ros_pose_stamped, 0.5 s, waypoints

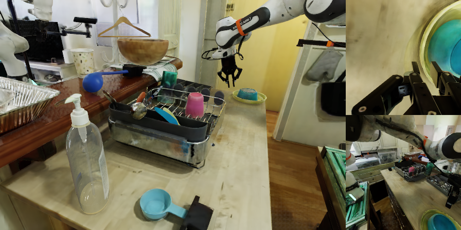R 523 -496 77, -25 -9 -96, -92 -28 26, 20. Camera 388 611 396, 36 -82 -44, -91 -42 4
pose: {position: {x: 0.5233, y: -0.4959, z: 0.0769}, orientation: {x: 0.797, y: -0.589, z: -0.075, w: 0.110}}
gripper: {position: 0.0197}

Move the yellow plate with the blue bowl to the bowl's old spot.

pose: {position: {x: 0.5036, y: -0.5085, z: 0.0207}, orientation: {x: 0.800, y: -0.585, z: -0.079, w: 0.105}}
gripper: {position: 0.0194}
